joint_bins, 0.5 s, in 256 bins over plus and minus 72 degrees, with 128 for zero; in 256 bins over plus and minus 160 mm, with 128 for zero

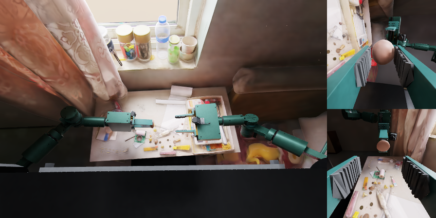R joints -99 65 55 -86 122 44 -120, 247 -68 201, -1 99 -15, 100 1 2, 58. L joints 87 87 -71 -79 -90 56 6, 251 61 198, -1 -99 -15, -1 -15 99, 32. Torso joints 14. Base. Head 0 68. Camera 60 -1 856, 37 0 -93, -1 -100 0

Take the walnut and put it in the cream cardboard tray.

128 141 134 145 139 146 112 181 124 138 122 146 112 135 149 88 128 128 128 128 128 128
